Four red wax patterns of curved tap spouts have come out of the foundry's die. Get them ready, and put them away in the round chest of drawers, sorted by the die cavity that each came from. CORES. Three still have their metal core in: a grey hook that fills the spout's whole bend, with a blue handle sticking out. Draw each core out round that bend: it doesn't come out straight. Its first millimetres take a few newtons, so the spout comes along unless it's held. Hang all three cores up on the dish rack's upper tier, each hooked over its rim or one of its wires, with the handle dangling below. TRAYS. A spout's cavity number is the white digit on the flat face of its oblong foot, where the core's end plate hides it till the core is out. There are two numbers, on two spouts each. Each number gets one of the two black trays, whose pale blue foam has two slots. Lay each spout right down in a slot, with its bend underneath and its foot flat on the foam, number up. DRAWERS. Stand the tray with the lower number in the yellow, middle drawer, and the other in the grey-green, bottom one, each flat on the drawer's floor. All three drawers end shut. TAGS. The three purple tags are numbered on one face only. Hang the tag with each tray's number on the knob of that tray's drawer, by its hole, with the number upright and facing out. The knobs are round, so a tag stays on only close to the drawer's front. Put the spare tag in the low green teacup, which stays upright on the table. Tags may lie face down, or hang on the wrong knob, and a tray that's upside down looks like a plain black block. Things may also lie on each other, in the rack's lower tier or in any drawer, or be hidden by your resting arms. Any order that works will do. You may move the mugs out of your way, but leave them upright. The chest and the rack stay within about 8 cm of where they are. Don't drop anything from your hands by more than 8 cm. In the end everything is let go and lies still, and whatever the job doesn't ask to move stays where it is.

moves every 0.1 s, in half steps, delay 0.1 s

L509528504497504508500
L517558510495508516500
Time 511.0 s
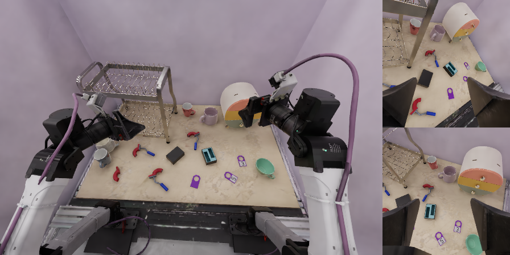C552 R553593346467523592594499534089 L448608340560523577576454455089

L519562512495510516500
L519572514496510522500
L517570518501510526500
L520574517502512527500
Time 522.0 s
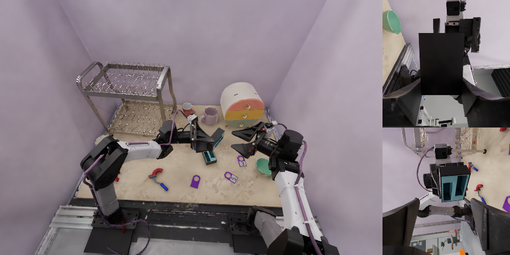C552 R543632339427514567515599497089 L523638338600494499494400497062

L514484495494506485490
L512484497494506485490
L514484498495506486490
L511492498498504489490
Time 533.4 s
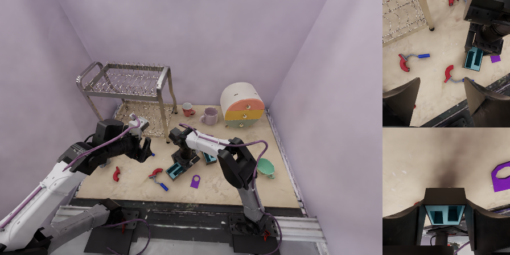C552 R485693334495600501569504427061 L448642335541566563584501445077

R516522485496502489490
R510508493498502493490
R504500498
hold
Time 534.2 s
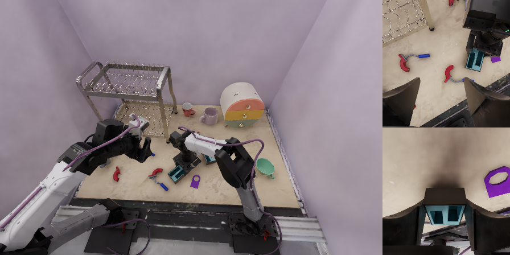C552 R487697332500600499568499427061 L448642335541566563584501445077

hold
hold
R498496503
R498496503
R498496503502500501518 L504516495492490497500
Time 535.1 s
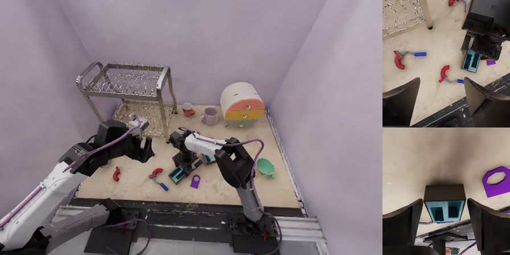C552 R488697332501600499568498427078 L450643334539567563587495452077

R498446503 L495586474464448501463
R498422503 L492584471466446502473
R501410498 L491584468466446502500
R509420504501488508500 L489586464468446503500
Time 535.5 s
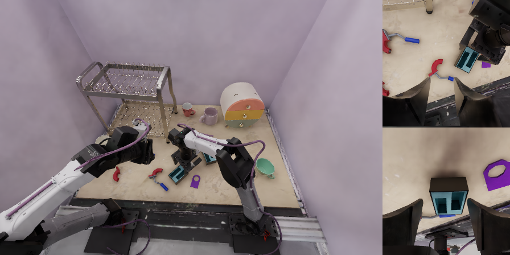C552 R486692333500600499568499427078 L453651330529574561595486472041

R514430511501476518500 L489588462466446505500
R517440518502462527500 L487588460466446505500
R511440526504456535500 L487588460468446506500
R504442525506450539500 L487586460468444506500
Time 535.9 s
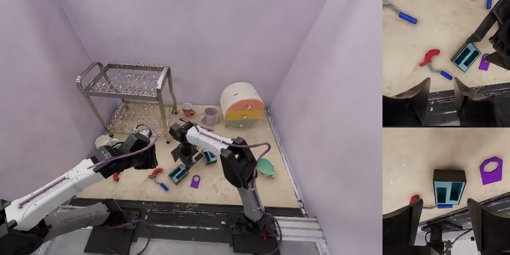C552 R489685335495600498575502434078 L455662326517582554598481498041

R495444524508446543500 L487584458468446509500
R488444526511444546500 L490580457468446509500
R487444530514444548500 L488578456470446510500
R486442532514446551500 L490576457470446510500
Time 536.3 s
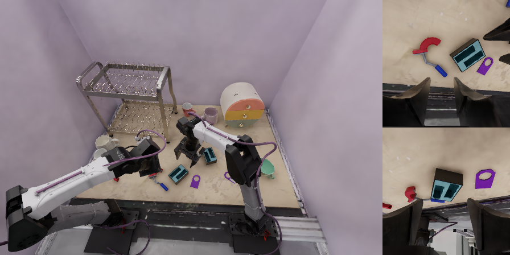C552 R491682338485599494586510450078 L457670322509588546596480520041

R488442533516446552500 L488574459470446513500
R487444530516446552500 L491570458470446513500
R488448529519446552500 L494566458469448514500
R486458519516458542500 L488550463476462512500
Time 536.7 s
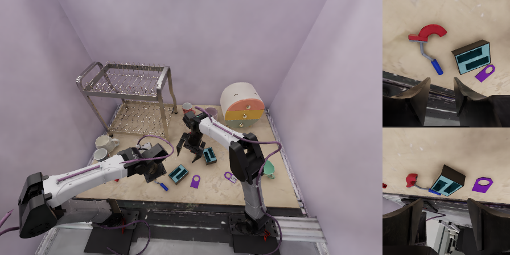C552 R492678342469595491591527469078 L460678318499593536588483545041

R483468512512470531500 L491542466476464512500
R481474508510482523500 L494532468477468510500
R481476508508488519500 L498534466476470512500
R482480507505492516500 L494526471482478511500
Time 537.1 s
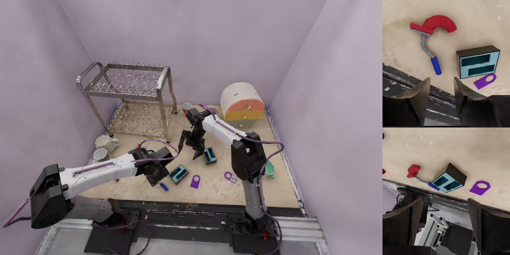C552 R493676344461592490591537481078 L462685316492596526578489562041

R484482508506494515500 L493518472483482510500
R487482508505496514500 L490514473484484511500
R491486508506498509500 L490518473482484511500
R495488506504500505500 L492520471482484514500
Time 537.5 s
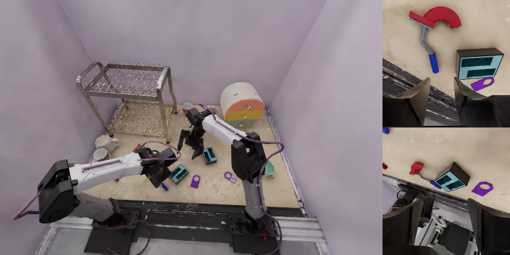C552 R491675344457590490590541484078 L464686315492597523572490568041

R498490503 L490522470480484513500
R499492502 L489518472483486512500
R502494501 L484514475485490514500
R502494501 L481508476488494513500
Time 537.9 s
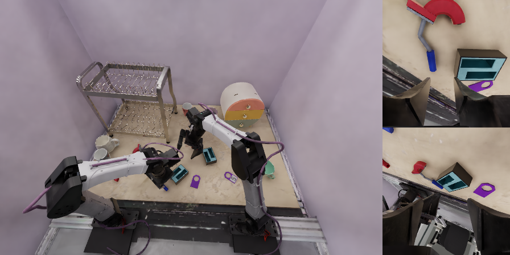C552 R490675344456589490589543485078 L467688314490598518567493574041

R502494501 L480506477488498513500
R500494500 L475506476489500514500
R501494498 L474506475489500514500
R501496498 L476506479490502513500
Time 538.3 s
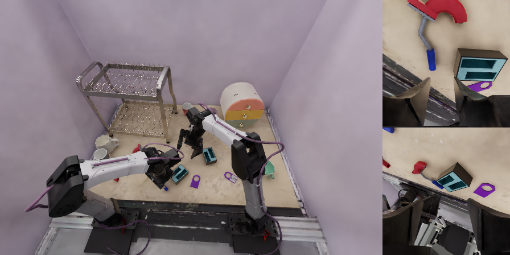C552 R490674344455589490589543485078 L467689314489598516565495575041

L480504483493502510500
L487502490495500506500
R503504500 L492502494
R503506500 L497502498
